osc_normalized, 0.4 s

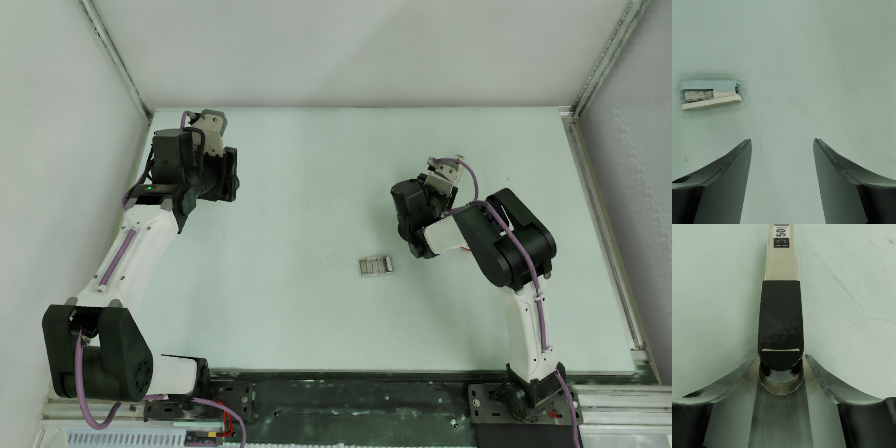R 465 -188 22, 83 -46 -32, -48 -88 2, 38. L 385 272 205, 79 -17 -59, -21 -98 0, 51. Camera -180 13 973, 51 3 -86, 2 -100 -3

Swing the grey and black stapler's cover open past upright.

[-0.189, 0.232, 0.181, 0.001, 0.031, 0.271, 1.00, -0.087, -0.139, -0.066, -0.066, 0.268, 0.232, -0.17]
